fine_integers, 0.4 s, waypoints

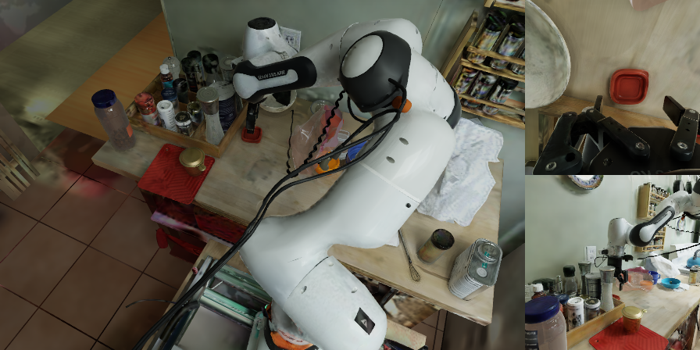R 510 354 59, -4 9 -100, -95 -30 1, 85. Camera -193 -16 878, 53 25 -81, 43 -90 0
50998,35434,5922,-24907,18323,1252,8529

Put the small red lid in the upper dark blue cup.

50712,35697,1062,-24777,18462,1064,8563
